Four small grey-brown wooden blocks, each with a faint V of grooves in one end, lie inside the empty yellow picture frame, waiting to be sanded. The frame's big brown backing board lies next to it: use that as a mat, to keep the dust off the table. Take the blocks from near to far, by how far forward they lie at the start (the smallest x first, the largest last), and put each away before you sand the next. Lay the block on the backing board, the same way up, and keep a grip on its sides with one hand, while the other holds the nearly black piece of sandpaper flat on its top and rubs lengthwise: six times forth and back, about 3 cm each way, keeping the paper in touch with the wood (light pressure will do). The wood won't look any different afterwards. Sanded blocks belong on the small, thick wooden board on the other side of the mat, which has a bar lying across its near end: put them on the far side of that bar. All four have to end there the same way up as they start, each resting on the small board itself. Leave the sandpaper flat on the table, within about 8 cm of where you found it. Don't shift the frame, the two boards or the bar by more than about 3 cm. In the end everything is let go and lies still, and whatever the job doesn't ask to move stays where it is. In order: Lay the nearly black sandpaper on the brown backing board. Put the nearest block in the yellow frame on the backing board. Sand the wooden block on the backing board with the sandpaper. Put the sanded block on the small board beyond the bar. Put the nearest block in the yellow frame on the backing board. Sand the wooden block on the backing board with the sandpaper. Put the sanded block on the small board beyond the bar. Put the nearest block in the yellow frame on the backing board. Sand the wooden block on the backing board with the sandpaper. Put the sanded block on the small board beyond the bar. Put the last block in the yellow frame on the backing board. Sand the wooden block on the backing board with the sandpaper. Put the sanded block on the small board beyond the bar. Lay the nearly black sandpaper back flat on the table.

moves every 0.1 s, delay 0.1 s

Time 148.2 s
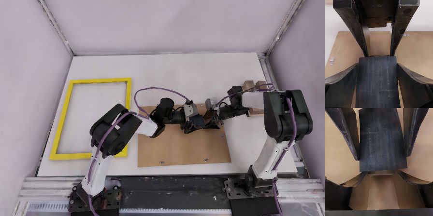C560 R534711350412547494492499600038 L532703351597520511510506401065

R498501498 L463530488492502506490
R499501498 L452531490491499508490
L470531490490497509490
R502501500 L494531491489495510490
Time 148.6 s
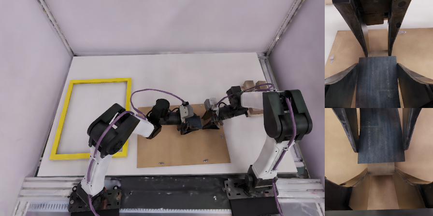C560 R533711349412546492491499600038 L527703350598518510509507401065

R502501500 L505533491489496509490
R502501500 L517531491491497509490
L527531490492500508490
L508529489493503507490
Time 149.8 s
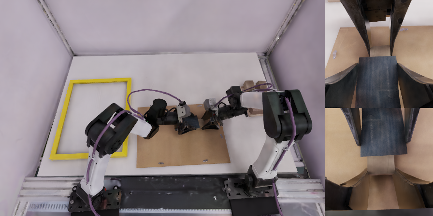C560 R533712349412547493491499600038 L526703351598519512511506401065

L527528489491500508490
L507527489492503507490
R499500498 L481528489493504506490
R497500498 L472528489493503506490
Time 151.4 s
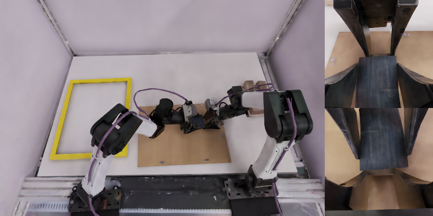C560 R534712350412547493492499600038 L531703351598518511510507401065

L460529489490500508490
L463529491490499509490
L468529492490499509490
L477528492490498509490
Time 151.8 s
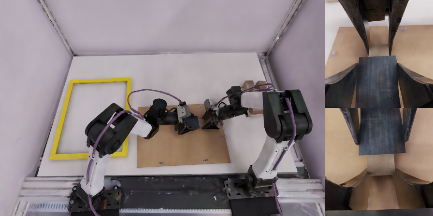C560 R533712349412547493491499600038 L525703350598518510509507401065

L484526491491498508490
L489526490491498508490
L491526490491498508490
L494526490491498508490
L494526491491498508490
L493526492491498508490
L493525492491498508490
L493525491491498508490
L493525491491498508490
L500500500500500500490
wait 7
L498495498494500505490
L497490496488500511490
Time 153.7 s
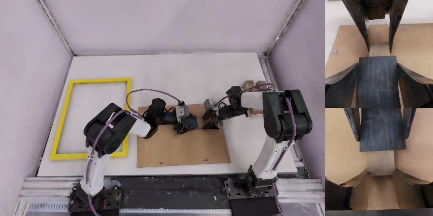C560 R533712349412547493491499600038 L524703350598519510509507401065

L487486497490501509490
L478483498495503504490
R500497499 L461490503501503500490
R500495499499500500490 L448501508503503498490
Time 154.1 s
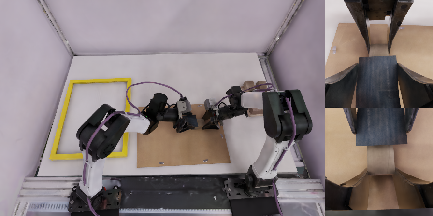C560 R533712349412547493491499600038 L523699350596525509509500400065

R500493499499500500507 L456521506501502499490
R500491500 L473533502501502499490
R499488501499500500514 L493531494501505498490
R499486503500500500514 L501534488499506499490
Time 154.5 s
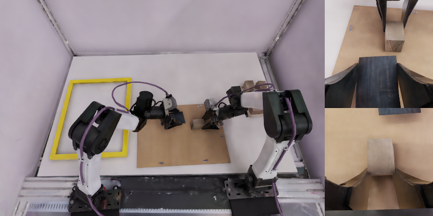C560 R534712349412548492491500600039 L510704356595526514514500401065

R497485505501500501511 L500523487499506499490
R497485509504500502500 L501509489501505498490
R499487510503502492500 L501501490502505498490
R500489509501504482500 L501502489501505498490
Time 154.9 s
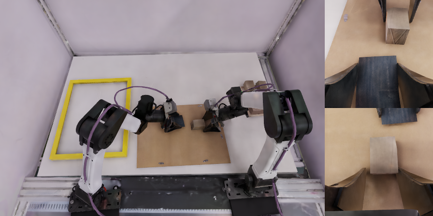C560 R534712347413549491492504600051 L510710355595527513514498401065

R496485509503503473509 L500503489500505498490
R491481508505502468509 L500503489500505498490
R484476510508499475511 L500503490500505499490
R477470513510497484505 L500503493500504499490
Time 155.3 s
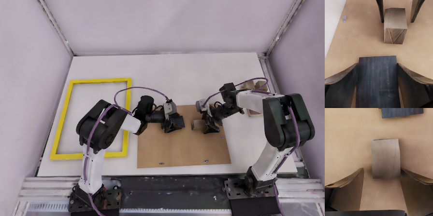C560 R534713346430570490493508599060 L510710354596526511512499401065

R481470515509498495500 L500503496
R484471516509499501500 L499503498
R487472515508499506500 L499502499
R486472515508499507500
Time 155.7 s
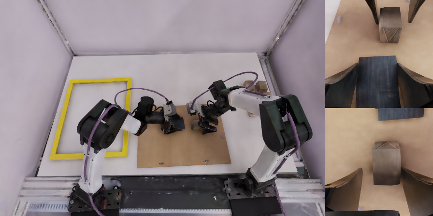C560 R533712345443581489494508599063 L510711352596525508508499400065

R484471515509498509500
R483471516509497509500
R483473514509497509500
R486481509506497508500
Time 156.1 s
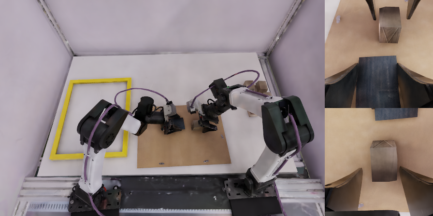C560 R532709348442581493494505600063 L510711352596525508508499400065

R489491501502497506500
R493499499500498504500
R496501500
R498502501
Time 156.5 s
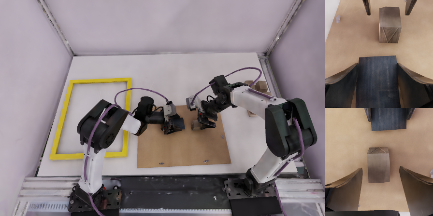C560 R529705349437578494492501600063 L510711352596525508508499400065

R499502501
R500503501
R501503500
R501503500
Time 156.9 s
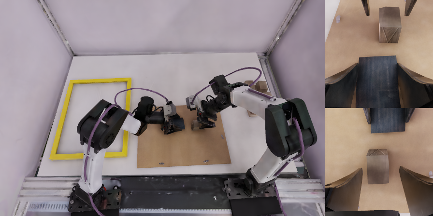C560 R529704349437577494492501600063 L510711352596525508508499400065

R501503499
R501503499
R501503499
R501503499
R501503499
R501503499
R501502499
R501502499
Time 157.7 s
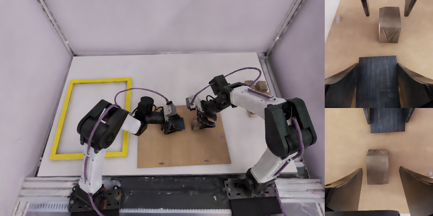C560 R529705349437577494492501600063 L510711352596525508508499400065

hold
hold
R500510497 L500500500500499500519
R498518496501501501500 L500500500500499501519
R500528491498501499500 L500500500500499501518
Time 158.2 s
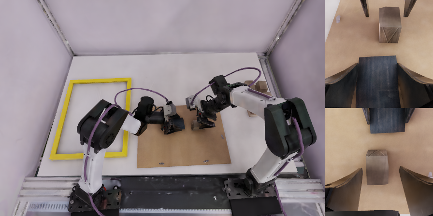C560 R528705349437577495491500600063 L510711352596525508508499400073

R503534486495501498500
R503524491495501498494 L497490498498499502500
R503513495497502499494 L494480496496499503500
R502504498499502500489 L479474494494495507500
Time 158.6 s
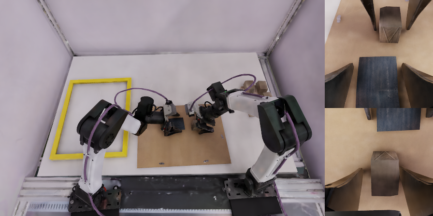C560 R528713346437578492490503599060 L510711352596527508509498400083

R502504497498502499493 L466469493494492509500
R503504496498502499487 L452466491495489511500
R503504495497502499491 L442467491495487513500
R503504495497502499460 L436474486495487513500
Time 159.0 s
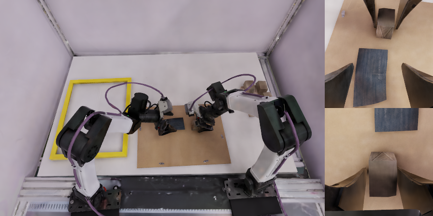C560 R528713347437577493490502600047 L501700349593535514518494402083

R503503495497501499460 L434481479495488513500
R503503495497501499462 L431490473493488513500
R503503495498501499462 L430495470492488514500
R504487496498501499462 L432494469492489513500
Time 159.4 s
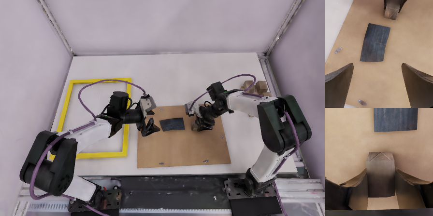C560 R528713347437577493491502600038 L480691345585545527533494406083

R505471498 L433494468492490513500
R513461504498510499490 L434490470493490512500
R520452515500520499490 L435487471494490512500
R532444530504531500490 L437485473494491512500
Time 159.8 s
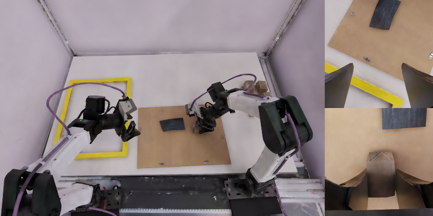C560 R530711343438578489494509599038 L459686338574556538548495413083

R544440539506539499490 L440481476495491511500
R555444546508543499490 L444478487498491509500
R561450549509544499490 L448479494500490507500
R567461549509544498490 L468485498501495504500
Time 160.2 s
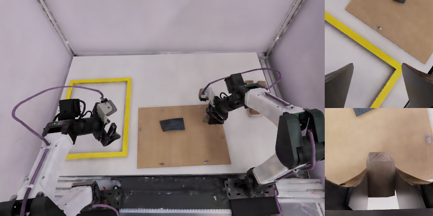C560 R542699351439579512530508595038 L439681333561564546562497421083

R571468551509544498490 L486489499
R574475552508544497490 L499492500501503500500
R576477553508545496490 L502492502502503500500
R578477554509545496490 L501491504503502500500
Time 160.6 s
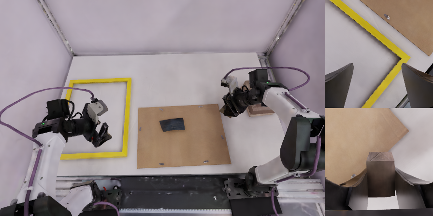C560 R565695361454581538572509569038 L433680331557567547566497425083

R579479553508545495490 L501491505503502500500
R580480551508544495490 L501491505503502499500
R581477552509544494490 L501494504
R569477548511535494490 L502498502
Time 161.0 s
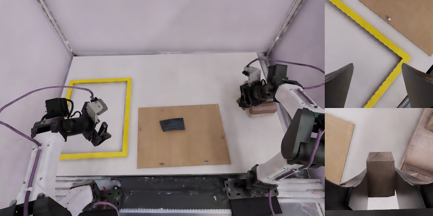C560 R586696371476582551594508532038 L432678332557566549565501424083

R557478545513526493490 L503500500
R536490533511515493490 L503500499
R523501523509508494490 L503500499
R516498519508505494490 L502500500
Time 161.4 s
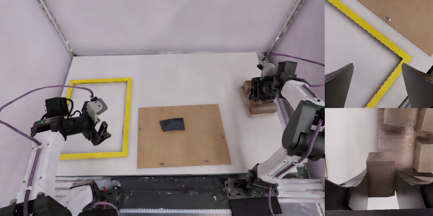C560 R595697377487582556599505514038 L432678332558566548564500423083

R514495515507503495490
R513491513506503495490
R513489514507502495490
R513489513507502495490
